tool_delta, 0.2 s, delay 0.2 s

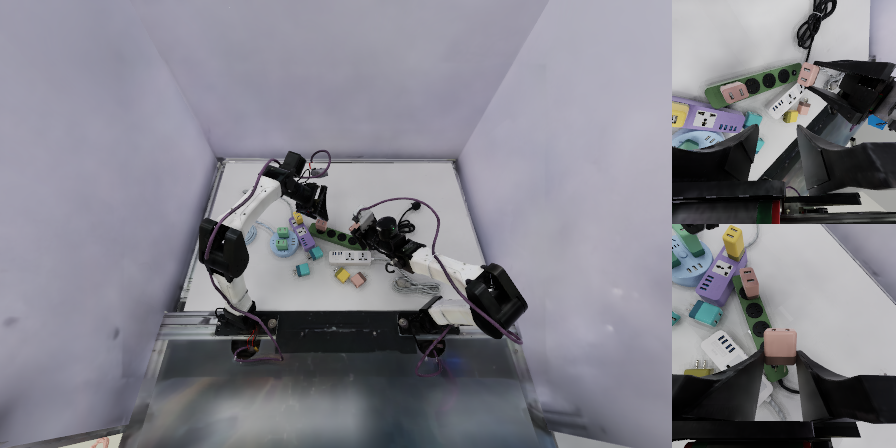R 88 823 466, -58 46 68, 67 -20 71, 41. L -51 764 493, 63 77 10, 71 -53 -46, 55. Camera 944, 0 86 52, 100 0 0

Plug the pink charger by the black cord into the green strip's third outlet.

R533514490481519505459 L533539535462494517499
